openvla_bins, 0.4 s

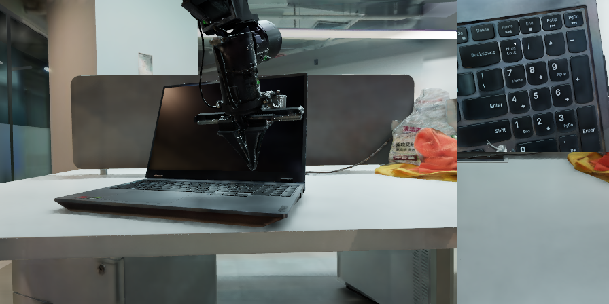R 300 -32 270, 6 18 98, 100 2 -6, 88. L 39 15 466, 18 91 36, 88 1 -47, 0. Camera 97, -1 -100 -2

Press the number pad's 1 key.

128 128 128 128 128 128 255 131 142 129 128 131 128 0
